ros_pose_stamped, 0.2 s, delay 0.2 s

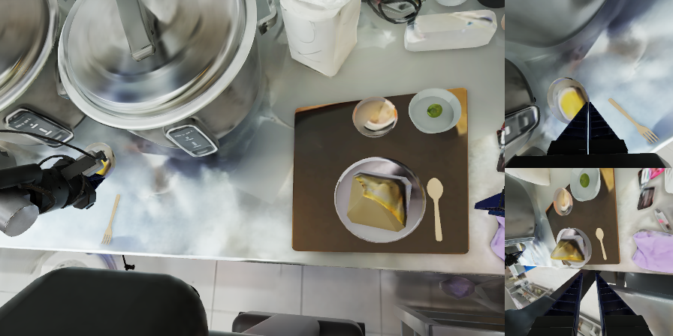R 278 -414 191, 18 47 -86, -21 -84 -50, 26. L 355 391 60, 41 -8 -91, -78 -55 -31, 5. Camera 158 -197 851, 26 24 -93, 6 -97 -23
right_pose: {position: {x: 0.2779, y: -0.4136, z: 0.1913}, orientation: {x: -0.957, y: 0.125, z: -0.060, w: 0.255}}
right_gripper: {position: 0.0263}
left_pose: {position: {x: 0.3553, y: 0.3911, z: 0.0601}, orientation: {x: -0.855, y: 0.471, z: -0.206, w: 0.066}}
left_gripper: {position: 0.0046}

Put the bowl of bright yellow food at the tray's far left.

right_pose: {position: {x: 0.2781, y: -0.4135, z: 0.1913}, orientation: {x: -0.957, y: 0.125, z: -0.060, w: 0.255}}
right_gripper: {position: 0.0260}
left_pose: {position: {x: 0.3412, y: 0.3812, z: 0.0652}, orientation: {x: -0.854, y: 0.473, z: -0.206, w: 0.068}}
left_gripper: {position: 0.0000}
